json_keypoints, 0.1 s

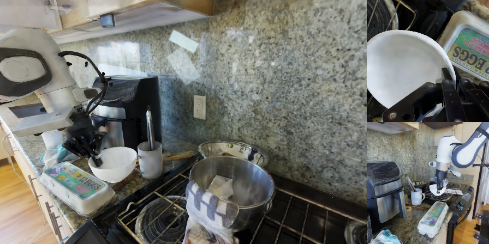R 481 4 149, 19 -17 -97, -53 81 -25, 7. Camera 304 -472 427, 72 61 -33, 65 -76 0
{"arm": {"points": [457.4, 24.8, 264.9, 487.9, -6.8, 152.4, 473.4, 15.5, 145.5]}}

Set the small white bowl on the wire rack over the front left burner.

{"arm": {"points": [462.0, -59.8, 259.5, 495.0, -88.3, 147.3, 483.9, -72.5, 141.8]}}
